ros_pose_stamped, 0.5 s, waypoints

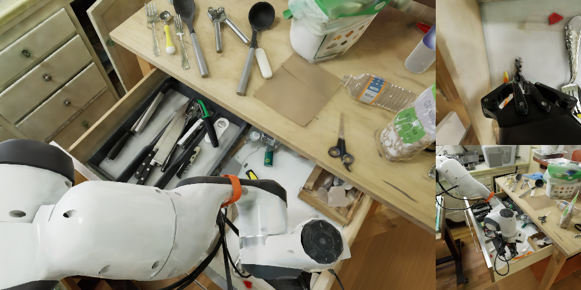R 523 -553 40, 9 -7 -99, -9 99 -8, 10. Camera 333 -448 850, 34 30 -89, 65 -76 0
pose: {position: {x: 0.5228, y: -0.5530, z: 0.0396}, orientation: {x: -0.045, y: 0.997, z: -0.038, w: 0.046}}
gripper: {position: 0.0100}

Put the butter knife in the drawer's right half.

pose: {position: {x: 0.5223, y: -0.5501, z: 0.0404}, orientation: {x: -0.045, y: 0.997, z: -0.032, w: 0.044}}
gripper: {position: 0.0002}
